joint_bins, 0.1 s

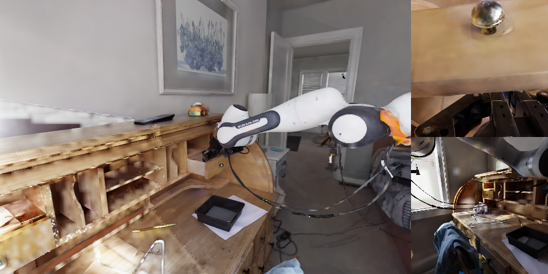R joints 1 55 1 -58 5 148 -10, 917 39 199, 56 7 -82, -15 99 -1, 9. Camera 165 670 537, 75 -63 -21, -64 -77 -1

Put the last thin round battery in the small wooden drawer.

128 129 128 127 128 132 128 1
